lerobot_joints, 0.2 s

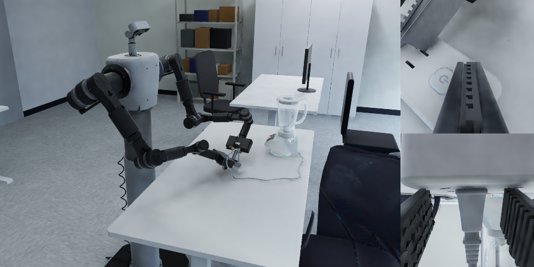R joints -58 94 26 -68 -6 29 -142, 551 131 47, 67 60 -45, -66 75 1, 39. L joints -109 -94 95 -80 -54 97 84, 513 195 47, -12 -81 -57, -99 14 0, 0. Camera 989 -1677 903, -32 88 -34, 94 34 0
{"right_j1.pos": -57.9, "right_j2.pos": 94.1, "right_j3.pos": 26.3, "right_j4.pos": -67.9, "right_j5.pos": -6.4, "right_j6.pos": 28.7, "right_j7.pos": -142.0, "right_grip.pos": 49, "left_j1.pos": -109.3, "left_j2.pos": -94.0, "left_j3.pos": 95.1, "left_j4.pos": -79.5, "left_j5.pos": -53.6, "left_j6.pos": 97.0, "left_j7.pos": 83.5, "left_grip.pos": 0}

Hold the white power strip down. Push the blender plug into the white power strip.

{"right_j1.pos": -58.3, "right_j2.pos": 92.6, "right_j3.pos": 26.0, "right_j4.pos": -71.1, "right_j5.pos": -6.3, "right_j6.pos": 30.2, "right_j7.pos": -141.8, "right_grip.pos": 50, "left_j1.pos": -109.3, "left_j2.pos": -94.0, "left_j3.pos": 95.1, "left_j4.pos": -79.5, "left_j5.pos": -53.6, "left_j6.pos": 97.0, "left_j7.pos": 83.5, "left_grip.pos": 0}
